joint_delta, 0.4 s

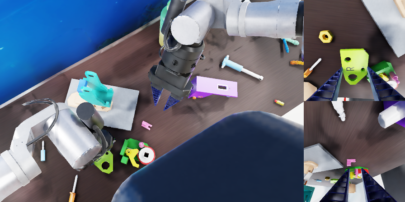R joints -64 -58 75 -82 -111 61 -4, 322 -140 69, -20 40 -89, -87 -49 -2, 28. L joints -70 43 -82 -102 70 72 2, 293 83 46, -1 -2 -100, 16 -99 2, 56. Camera 136 6 878, 25 -15 -96, -52 -85 0

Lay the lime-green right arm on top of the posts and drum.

R500500500500500500500501 L484432526483492553280460
